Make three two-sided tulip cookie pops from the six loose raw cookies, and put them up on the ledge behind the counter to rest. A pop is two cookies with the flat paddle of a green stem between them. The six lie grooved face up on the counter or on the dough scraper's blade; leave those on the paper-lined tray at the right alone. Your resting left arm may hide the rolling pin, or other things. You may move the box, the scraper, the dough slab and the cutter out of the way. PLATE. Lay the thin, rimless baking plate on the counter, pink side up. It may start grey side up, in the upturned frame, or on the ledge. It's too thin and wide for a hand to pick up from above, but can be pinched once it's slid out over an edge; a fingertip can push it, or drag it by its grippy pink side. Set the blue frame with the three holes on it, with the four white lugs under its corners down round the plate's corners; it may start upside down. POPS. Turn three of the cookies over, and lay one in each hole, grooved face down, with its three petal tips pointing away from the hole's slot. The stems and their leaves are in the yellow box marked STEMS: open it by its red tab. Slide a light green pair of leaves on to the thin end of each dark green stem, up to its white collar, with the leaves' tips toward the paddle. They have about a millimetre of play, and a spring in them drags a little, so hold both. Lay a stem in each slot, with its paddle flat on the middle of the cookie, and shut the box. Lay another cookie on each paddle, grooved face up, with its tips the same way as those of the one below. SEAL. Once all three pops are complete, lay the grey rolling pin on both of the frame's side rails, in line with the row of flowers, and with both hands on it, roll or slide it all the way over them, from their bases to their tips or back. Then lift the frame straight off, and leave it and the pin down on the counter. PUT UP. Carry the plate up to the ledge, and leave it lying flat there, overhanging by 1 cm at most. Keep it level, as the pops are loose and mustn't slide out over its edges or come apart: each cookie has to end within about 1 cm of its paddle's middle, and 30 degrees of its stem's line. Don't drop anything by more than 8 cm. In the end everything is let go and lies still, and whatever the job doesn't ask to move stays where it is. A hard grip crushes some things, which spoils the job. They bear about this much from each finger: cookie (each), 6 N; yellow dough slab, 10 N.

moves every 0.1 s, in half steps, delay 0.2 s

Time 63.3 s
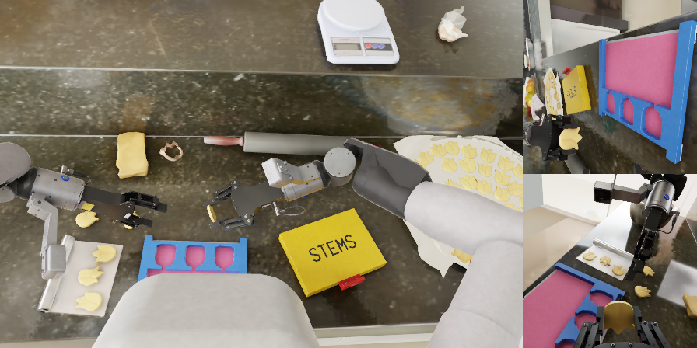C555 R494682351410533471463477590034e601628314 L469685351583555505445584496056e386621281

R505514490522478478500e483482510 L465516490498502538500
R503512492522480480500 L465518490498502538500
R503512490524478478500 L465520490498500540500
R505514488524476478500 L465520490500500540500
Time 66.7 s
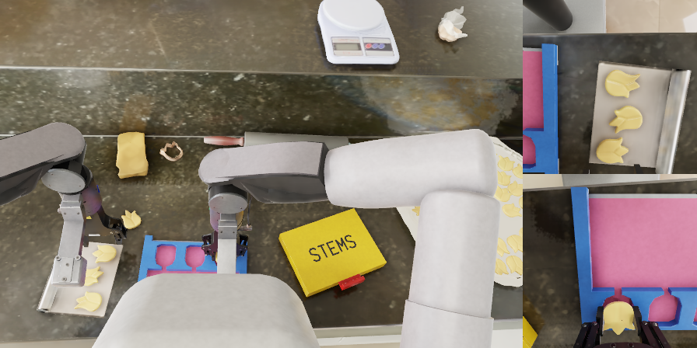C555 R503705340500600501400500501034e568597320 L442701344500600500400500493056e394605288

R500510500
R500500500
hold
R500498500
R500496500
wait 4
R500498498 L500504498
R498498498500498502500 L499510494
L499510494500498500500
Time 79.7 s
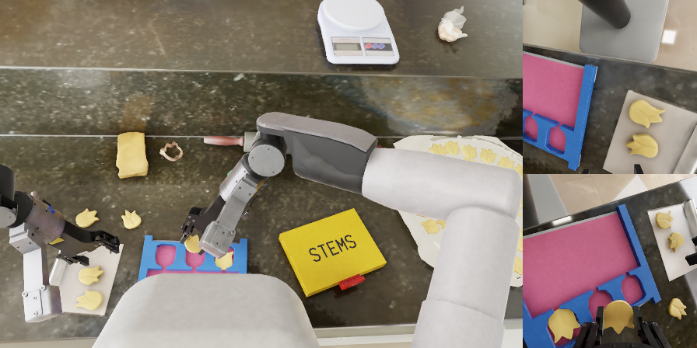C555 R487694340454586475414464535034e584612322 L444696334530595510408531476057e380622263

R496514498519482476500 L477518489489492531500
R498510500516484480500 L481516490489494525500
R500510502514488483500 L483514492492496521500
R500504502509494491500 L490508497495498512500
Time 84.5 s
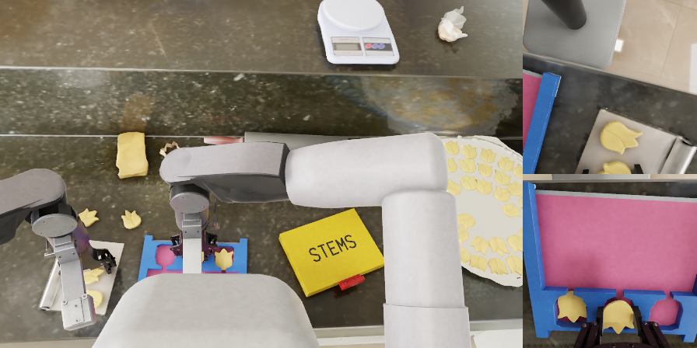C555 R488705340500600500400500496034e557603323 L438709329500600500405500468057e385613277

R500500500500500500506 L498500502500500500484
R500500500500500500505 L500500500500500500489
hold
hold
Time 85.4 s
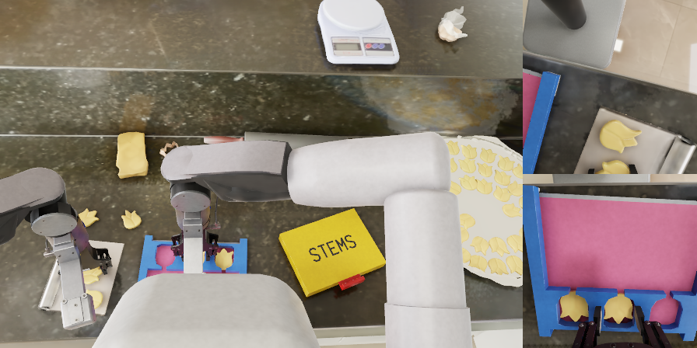C555 R488703339499600500400499496040e560602323 L438708330500600500405500467043e385612276

R502472502504496537500 L515452510496492485500
R502474500502494538500 L525466513490486477500
R504476500502494538500 L529476513487482472500
R502478502502496540500 L531480513485480470500
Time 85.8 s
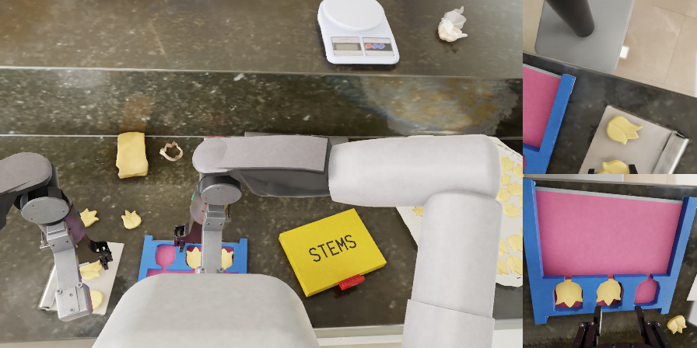C555 R487695340478597502403478493040e573600321 L441701329507600496407505464043e385611275

R502480498502496540500 L531482513485480470500
R504480498500496538500 L531484513485482470500
R502480498500496538500 L531484513483482470500
R502480502502496540500e571554471 L531484511483480472500
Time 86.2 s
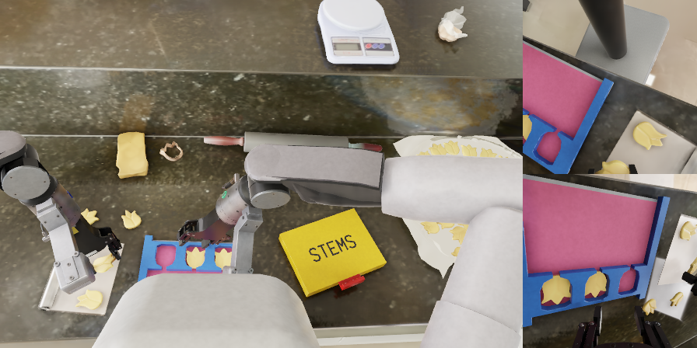C555 R487691341451587503413452488040e590605317 L448696331529595488415520451043e385612275

R502480500502496540500e567558471 L531484513483480472500
R504482498500496538500 L531484511483482470500
R504482498500496538500 L531486511483482470500
R504482502500496538500 L531486511483480470500
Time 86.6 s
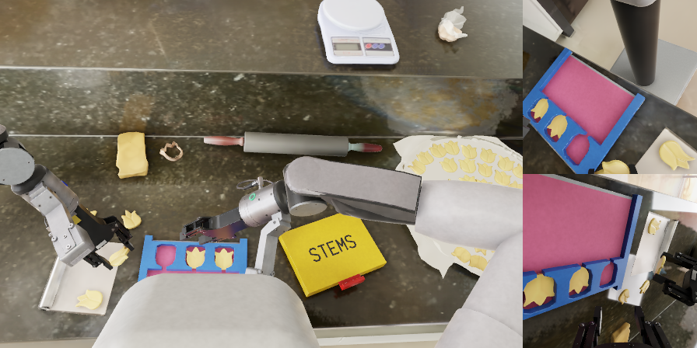C555 R487686341428570502431430483040e604614311 L455692333551584482428530437043e385613277

R504482502500496538500 L531484511483480470500
R504482504500498538500 L531484511483482470500
R504484504500496538500 L531486509483482470500
R504484504502496538500 L531486509483482472500
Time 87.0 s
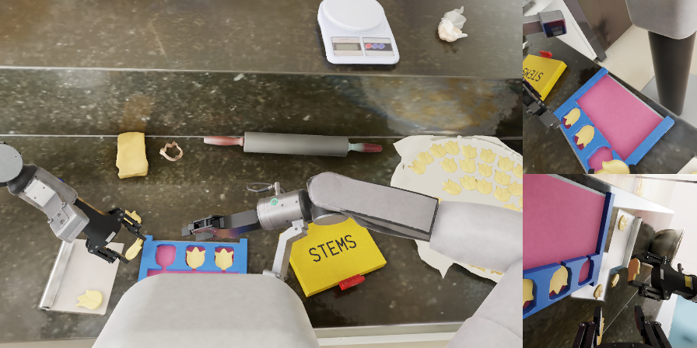C555 R487682341412547499454413480040e611622306 L462688335571568481445536424043e385616279

R505486507502498538500e507550491 L531486509483480472500
R503486506500498538500e503550494 L531486511483480470500
R503486506500496538500 L531486509483482470500
R502486504502496538500 L531486509483482470500
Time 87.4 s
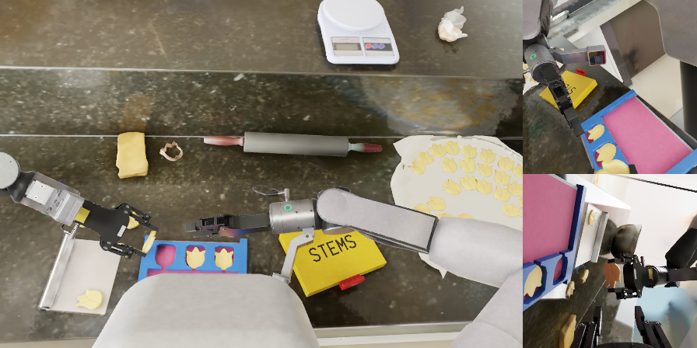C555 R487677341402520497481405477040e613631304 L469684338586549484464536414043e386619280

R502494504500498522500 L533484510483482470500
R500504502 L531486507481482470500e498532498
L530486505483484472500e498530498
L526490505486484476500
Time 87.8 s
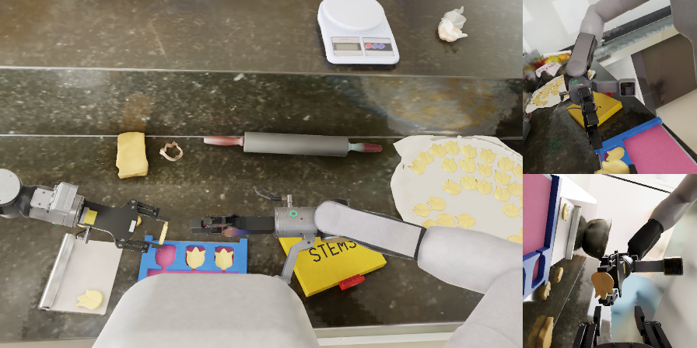C555 R487675342400500494502403476040e611637305 L476680340596527492483531406043e385623281

L520492504490488481500
L510496501493494489500
L510498501495496491500
L512494503495494489500
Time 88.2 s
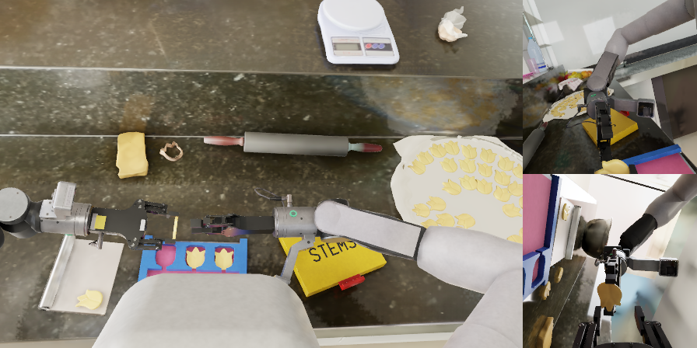C555 R487675342400500494502403476040e611637305 L480677341599512499497524403043e385628280

L514494501493494489500
L514494503493494489500
L514492503493494489500
L510496501495494491500
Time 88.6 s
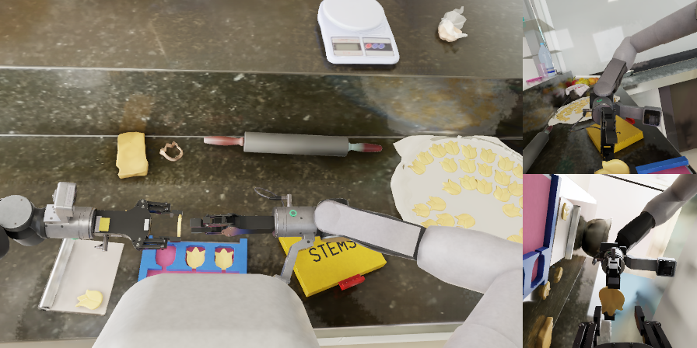C555 R487675342400500494502403476040e611637305 L482676342600505503502521402043e386629281

L506498499
hold
hold
hold
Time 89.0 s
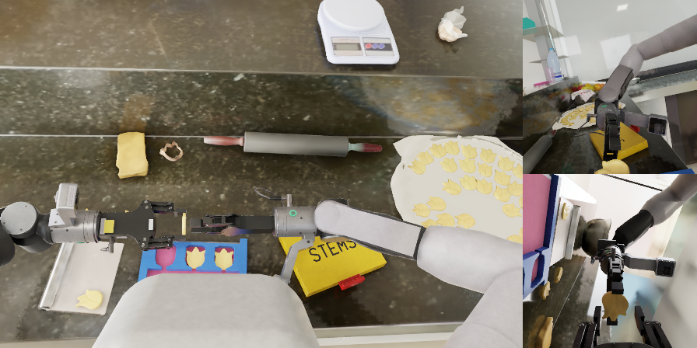C555 R487675342400500494502403476040e611637305 L484675342600500506506518402043e386630281

hold
R492502499502500500500
R486504500504500500500
R484504498
R486504499504500498500
R486502499
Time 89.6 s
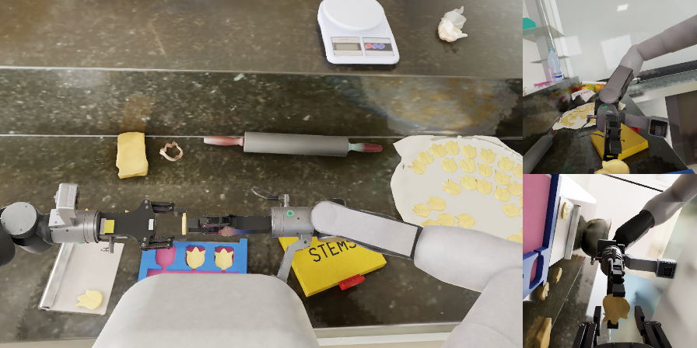C555 R486675342400499494502403475040e610638306 L484675342600500506506518402043e386630281

R484498498
R486498499
R492498497500500502489
R498500500500500500489
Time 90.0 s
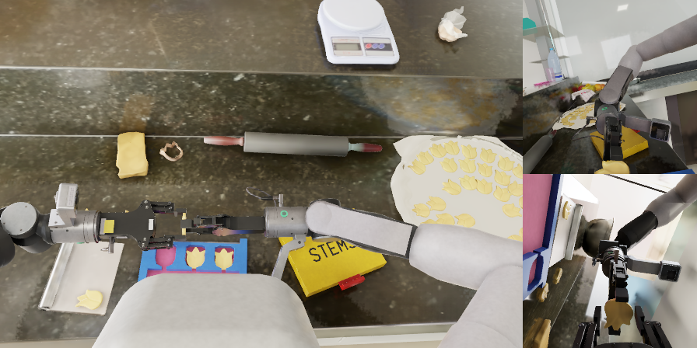C555 R483675342400500494501404473040e609638307 L484675342600500506506518402043e386630281

R500500500500500500493
hold
hold
hold
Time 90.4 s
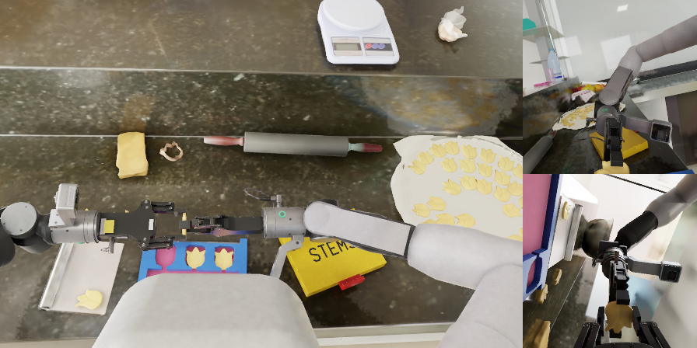C555 R482676341400500494501404474032e609638308 L484675342600500506506518402043e386630281

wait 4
L498502502500500500516
L498502502500500500516
L500498500500500500511
L502496498
L502496498
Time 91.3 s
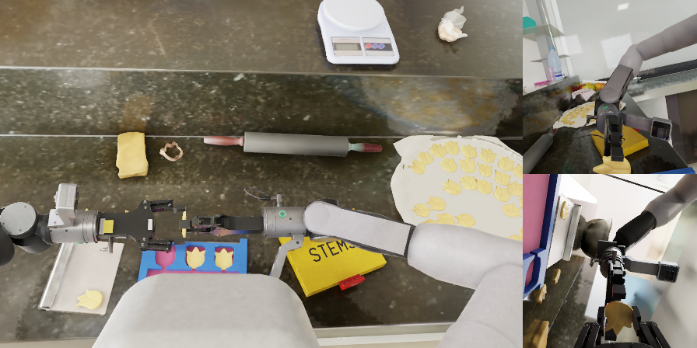C555 R482675341400500494502404473032e609638308 L484676342600501506506518402057e386630281

hold
hold
R504500500 L470500501
R508500501 L439500502504500500500
R508502501 L451502507
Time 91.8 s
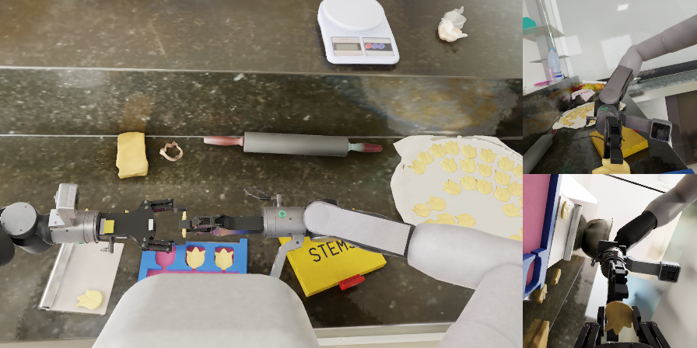C555 R482675342400500494502404473032e609638307 L483675342600500506506517402058e386630281

R506506499501500492500 L472502519516496504472
R504510498500500484500 L481500528528494505472
R498514498501500474500 L484500540533492508481
R494520499501500468500 L488502541535494508500
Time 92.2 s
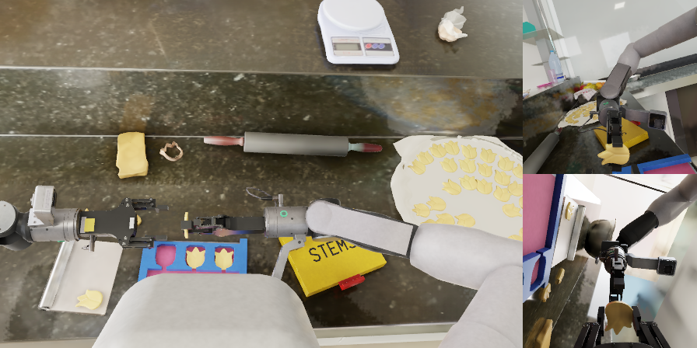C555 R483676342400504494498404473032e609637307 L475675344600501508507526404041e385630279

R490518497502500464500 L490500541537494508500e504522504
R488518497502502464500 L490502541537492508500e502528500
R487516493502500464500 L487500543538492506500
R489518493502500462500 L487502543537492508500
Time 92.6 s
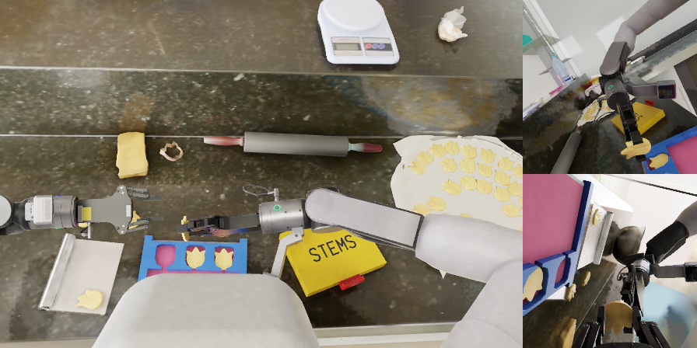C555 R482681342404527496475407474032e609632308 L472676352599505513509551414030e385632280

R488518495502498462500 L491500543537492508500
R487518495502498464500e469474525 L489498543536492506500
R486520497502500462500e463476526 L489500543536494506500e508540503
R487516495502500464500 L489500543538494506500e508546501
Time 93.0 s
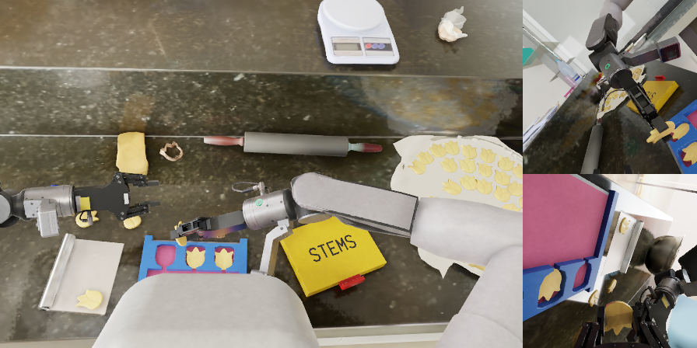C555 R480686341415553497450417474032e605625312 L470676360598506520509573432030e386636281

R484514496502498464500 L489498545538492504500
R486518500502500462500 L489500543536492506500
R486520500504500462500 L489500543536492506500
R488520499504500462500 L489498543538490506500
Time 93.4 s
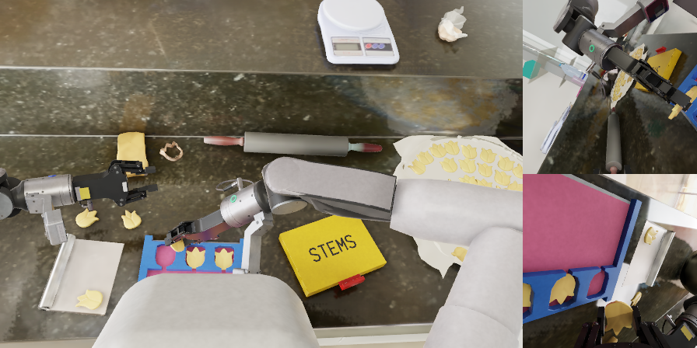C555 R478690340432573497429434475032e595619317 L467676369596506526507589455030e388643282

R488520501502500462500 L489498545538490506500
R488520501502500462500 L489498543536492506500
R488520503504500464500 L489498543534492504500
R488518503503500470500e424492512 L490498537530494503500
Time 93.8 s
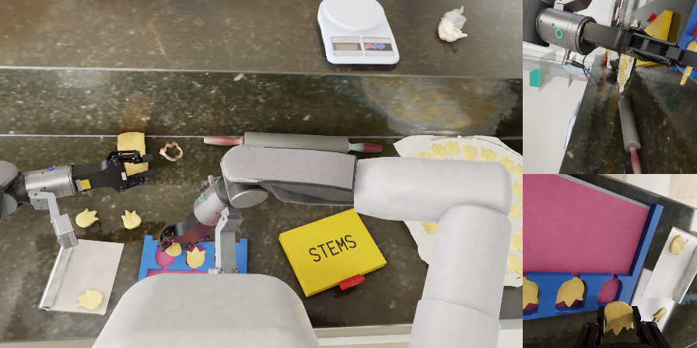C555 R476695340455589498414456475032e581612323 L465677377595504532503598481030e391649283

R490514503503500476500e443500508 L493500527524494503500
R488514499501502476500 L498498516512496501500
R490516499501502476500 L501500506e499488508
R490514501500500478500 Le497484508
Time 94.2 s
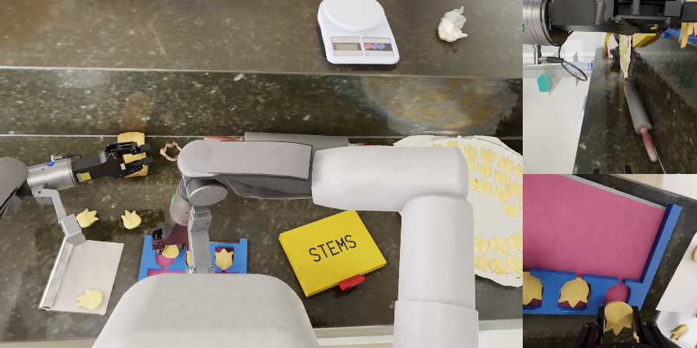C555 R475698340475597500406475475032e566609325 L463677383593500536500600500030e394653286

R494514503500500478500
R494514501502500478500
R494514499502500478500
R494512499500500482500
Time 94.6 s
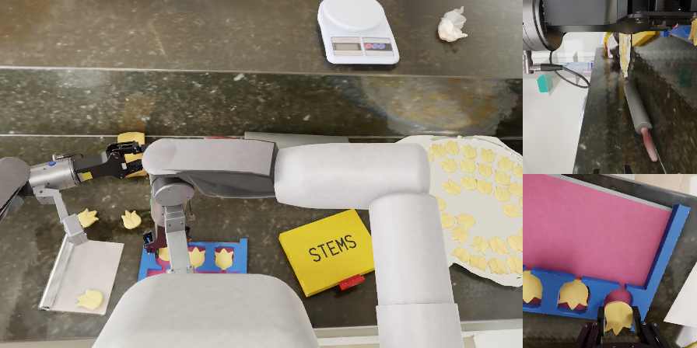C555 R474701340491600500403491476032e554609325 L464677383593500536500600500030e394652287

R496508502501500492500e467492492
R498504502e487490495 Le498488504
R504500504 Le498490504
hold
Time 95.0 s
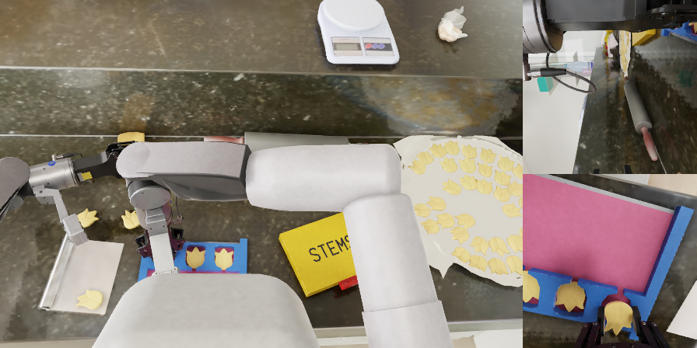C555 R472703339500600500403500476032e546609324 L464677383593500536500600500030e394652287

hold
hold
hold
hold
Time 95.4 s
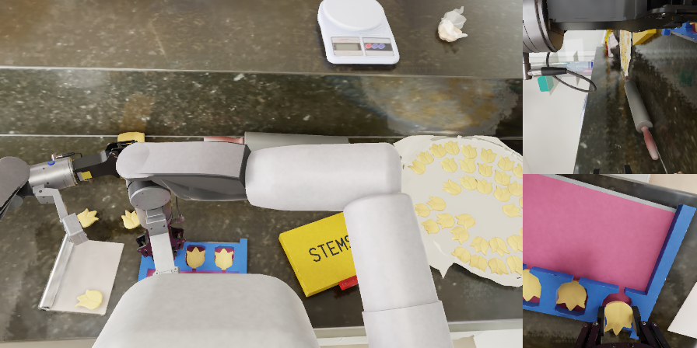C555 R473703339500600500403500476032e545608324 L463677384593500537500600500030e394651287

hold
hold
R500506502500510498500
R502510502500518498500
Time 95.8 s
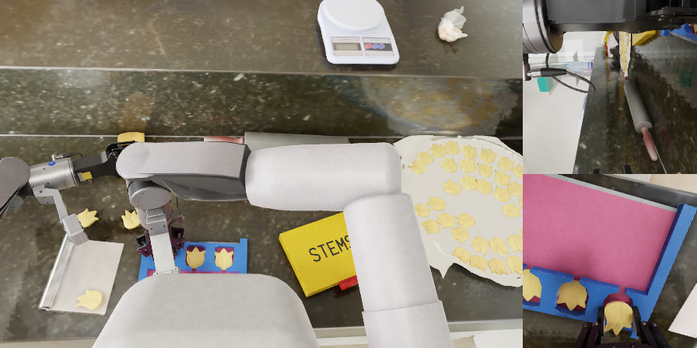C555 R473703339500600501403500476032e545608324 L464677383593500536500600500030e394651287

R500514500498520500500
R502516498498522500500
R502510500498514500500
R502504498
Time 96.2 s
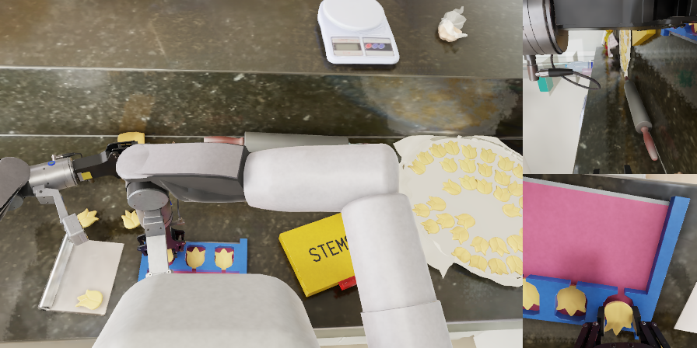C555 R473704340501600501401501488032e545609324 L463677383593500536500600500030e394651287

R500502500500500500506
R500502500500500500506
R500502498500500500505
hold
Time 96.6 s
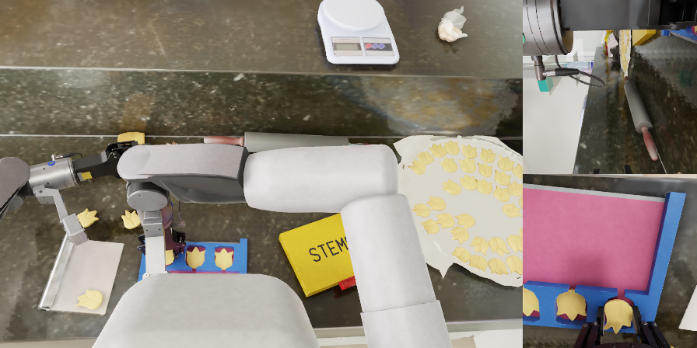C555 R473705340501600500400501492035e545610324 L463677383593500536500600500030e394651287

hold
hold
R504474500
R506450501500502502500
R530450501499512510512
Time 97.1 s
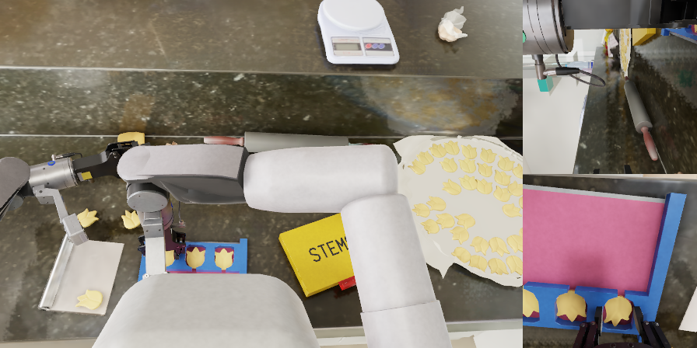C555 R473705339501600500400501492037e546609324 L463677383593500536500600500030e394651287

R558470500499520514512e585456495
R554484502499516510508e567464493
R558488504499516508500
R564492499497520512500
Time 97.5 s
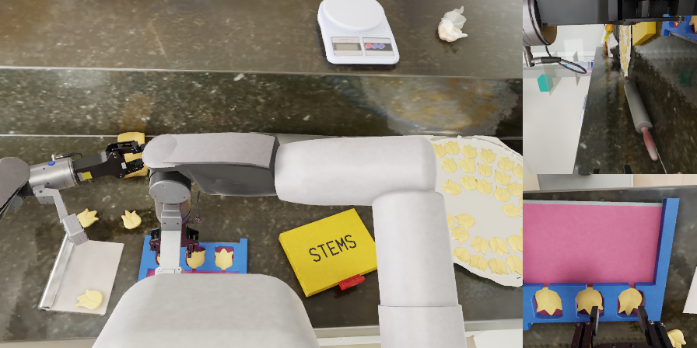C555 R480698339495600499400495500048e556604323 L463677383593500536500600500030e394651287

R568494501497520512500
R568494499499520512500
R573492498499522514500
R569494497497520512500
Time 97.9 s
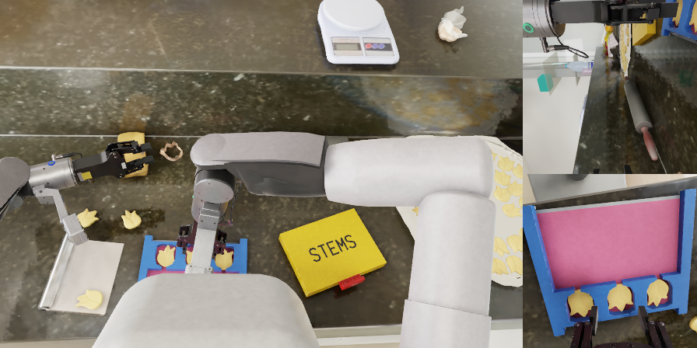C555 R492697338487599498402487513049e572601321 L463677383593500536500600500030e394651287

R566494499497520512500
R570492500499522514500
R568492499499522514500
R567494497497522514500
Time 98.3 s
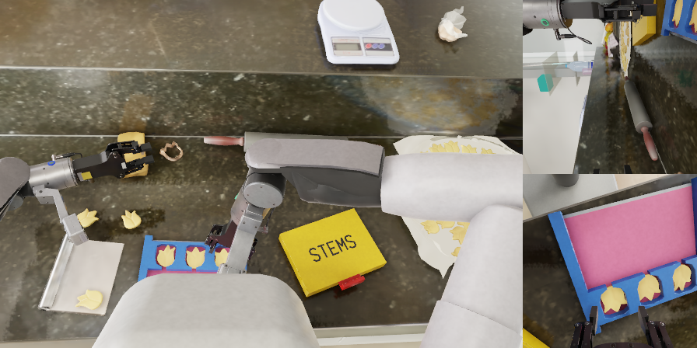C555 R505696338478597499406479527049e590602315 L463677383593500536500600500030e394651287

R571494498497524514500
R566494499497522512500
R564492499499522514500
R568492499498522516500e579546420
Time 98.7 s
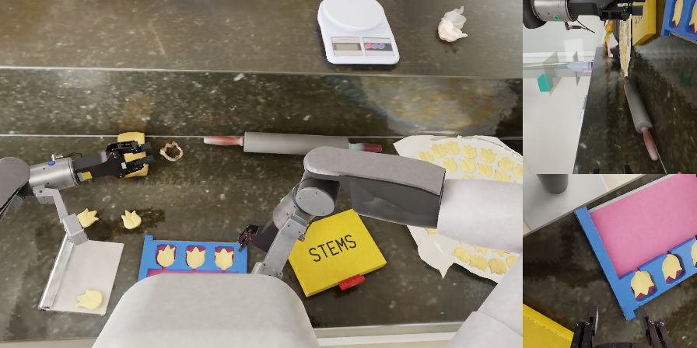C555 R519695337469595501414472542049e607605305 L463677383593500536500600500030e394651287

R564494499497520514500e569550423
R565494497497522514500
R567492497498524516500
R562494499499522514500
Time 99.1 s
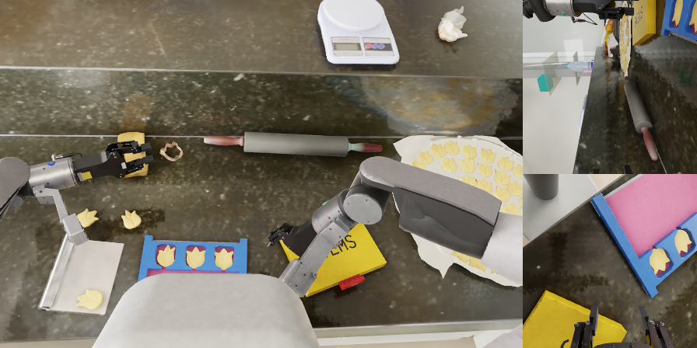C555 R532694337461592504424465554049e621613290 L463677383593500536500600500030e394651287

R565496495497520514500
R569496491497522514500
R567496493499522514500
R564498489499522514500
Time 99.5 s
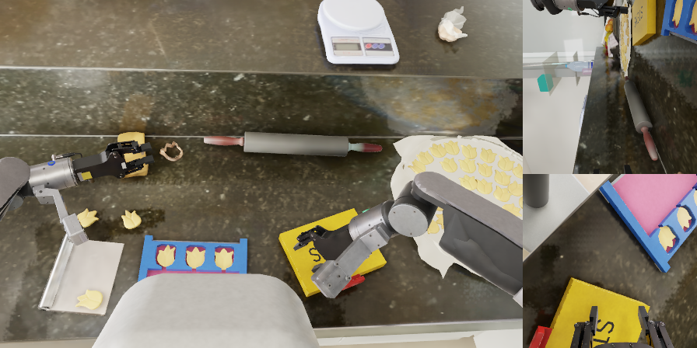C555 R545694336453588508436460565049e629622273 L463677383593500536500600500030e394651287

R566502485499522514500
R562502487499520514500
R541500494499514508500
R535500496499512506500e496506459
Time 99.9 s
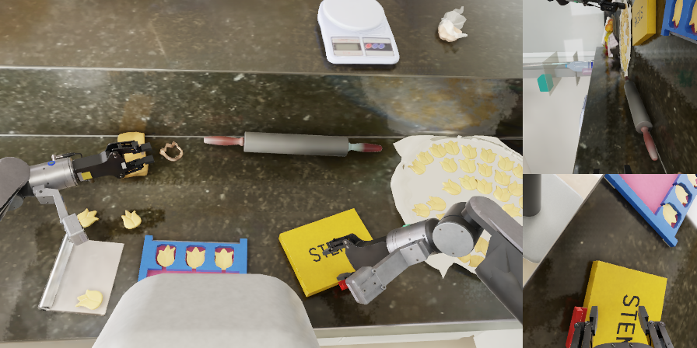C555 R558694333447584514450456574049e632632255 L463677383593500536500600500030e394651287

R533500491499510506500e496500459
R536506488497510506500
R529504491499510506500
R525502495500508504500
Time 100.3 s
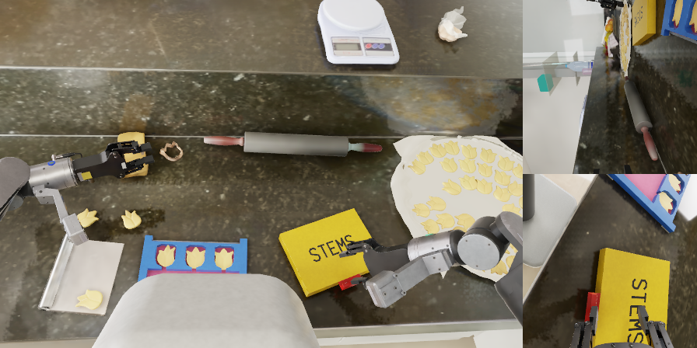C555 R565694331444581517458454578049e631636246 L463677383593500536500600500030e394651287

R519500496500506502500
R516500498500504502500e499488488
R514500498500504504500e499484488
R517504494
